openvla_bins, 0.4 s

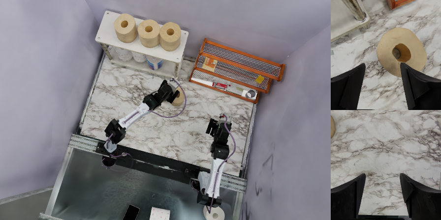R 296 97 1295, 16 -54 83, 97 22 -4, 67. L 33 -117 1415, 49 -44 75, 76 64 -12, 67. Camera 1522, 0 -18 -98

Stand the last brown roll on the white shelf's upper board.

128 128 128 128 128 128 191 135 125 138 128 128 128 190
